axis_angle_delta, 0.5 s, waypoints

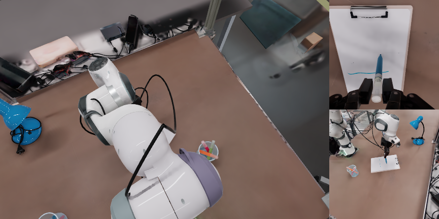R 550 -41 139, -26 -15 -95, 50 -86 0, 16. Camera 190 30 1084, 34 -20 -92, -46 -89 3

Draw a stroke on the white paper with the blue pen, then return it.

position: 0.0 -0.1 -1.2; rotation: -0.01 -0.17 -0.99 0.5; gripper: 0.0
